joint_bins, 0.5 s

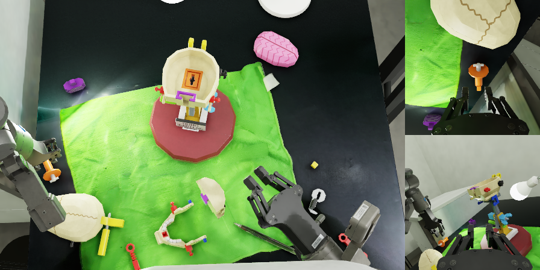R joints -5 58 -70 -109 36 -54 -13, 262 -68 176, 75 64 17, 65 -68 -34, 19. L joints -71 71 101 -111 31 -16 -62, 328 305 56, 9 2 -100, -43 90 -2, 25. Camera 105 19 891, 30 -1 -95, -3 -100 0

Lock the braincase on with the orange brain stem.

128 128 128 128 128 128 128 69 129 126 128 130 124 133 124 91
